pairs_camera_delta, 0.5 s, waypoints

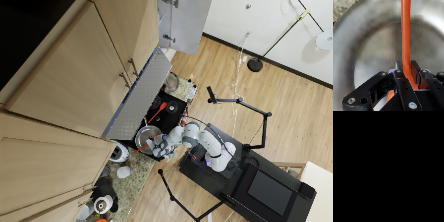R -175 341 1819, -49 28 83, -50 -86 -1, 21. Camera 1961, 0 -26 -97

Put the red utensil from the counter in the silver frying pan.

position x=+2 y=+2 z=+0 rotation rx=-0.1 ry=+0.3 rz=-0.1 grip=-21
